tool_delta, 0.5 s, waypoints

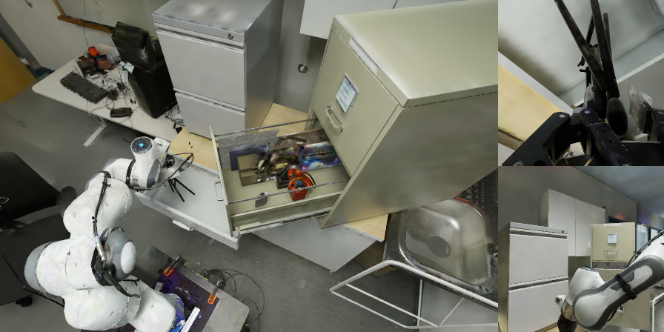R -411 984 660, -12 93 35, -92 3 -39, 33. Camera 1116, 0 82 57, 100 0 0

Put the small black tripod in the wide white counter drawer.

R503517552494496494467
